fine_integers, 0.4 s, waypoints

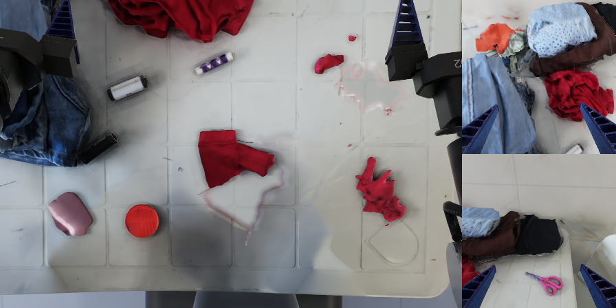R 441 -225 258, 95 13 -28, 14 -99 0, 103. L 431 228 244, 78 -11 -61, -15 -99 -1, 103. Camera 311 -4 838, -7 1 -100, 1 -100 -1
44103,-22460,25765,-24416,-1731,-18394,10340,43141,22841,24388,27636,-2149,13569,10340

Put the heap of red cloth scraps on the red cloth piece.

42103,-22474,24265,-25301,-1988,-17104,7322,41119,25826,23388,28690,-983,12376,6750
